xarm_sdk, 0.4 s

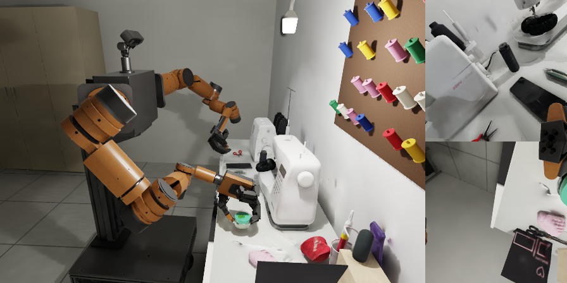R 477 -344 62, -8 -78 -62, -94 27 -22, 47, tips -91 -70 152, -119 -140 144, -85 -148 146, -38 -90 41, -19 -109 34. L 392 262 125, 67 3 -74, 5 -100 0, 44, tips -97 76 147, -100 121 152, -75 138 149, -37 91 42, -19 109 34. Camera 456 -1215 715, -10 93 -34, 99 10 0
right.set_servo_cartesian([477.1, -343.7, 62.4, -160.9, -48.8, -120.7])
right.set_gripper_position(267)
right.move_thumb(-91.4, -70.0, 152.0)
right.move_index(-118.7, -139.9, 144.4)
right.move_middle(-84.8, -148.0, 146.3)
right.move_ring(-37.7, -90.4, 41.4)
right.move_little(-19.1, -109.0, 34.0)
left.set_servo_cartesian([391.8, 262.0, 125.0, -180.0, -42.0, 2.8])
left.set_gripper_position(247)
left.move_thumb(-97.0, 76.1, 147.1)
left.move_index(-100.0, 121.1, 151.7)
left.move_middle(-75.4, 137.7, 148.8)
left.move_ring(-37.1, 90.7, 42.1)
left.move_little(-18.9, 109.3, 33.8)

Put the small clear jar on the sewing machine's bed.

right.set_servo_cartesian([495.6, -314.1, 70.9, -160.8, -48.1, -107.5])
right.set_gripper_position(251)
right.move_thumb(-92.1, -69.7, 152.3)
right.move_index(-118.8, -140.1, 144.5)
right.move_middle(-84.8, -148.0, 146.4)
right.move_ring(-37.8, -90.7, 41.6)
right.move_little(-18.9, -109.1, 34.8)
left.set_servo_cartesian([391.9, 261.9, 124.8, -180.0, -42.0, 2.9])
left.set_gripper_position(244)
left.move_thumb(-97.4, 76.7, 146.6)
left.move_index(-100.4, 121.7, 151.9)
left.move_middle(-75.8, 138.3, 148.9)
left.move_ring(-36.9, 90.7, 42.7)
left.move_little(-19.0, 109.4, 33.7)
